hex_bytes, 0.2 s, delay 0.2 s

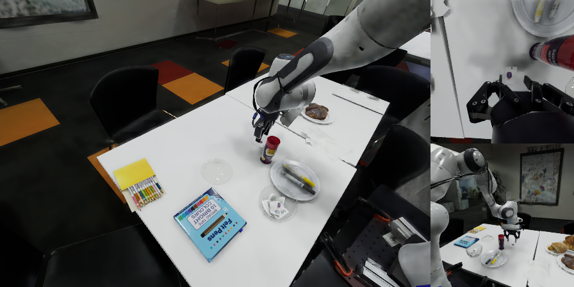R 249 565 618, 1 100 -1, -65 0 -76, 64. Camera 607, 5 71 70, 100 -8 0

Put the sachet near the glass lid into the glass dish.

7F47F48497F27FB7B7468
